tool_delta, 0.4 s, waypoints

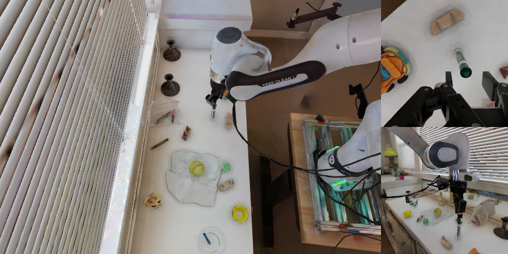R 107 835 543, -1 100 2, -63 1 -78, 45. Camera 989, 0 89 45, 100 0 0

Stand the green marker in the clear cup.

R500503540499502500501
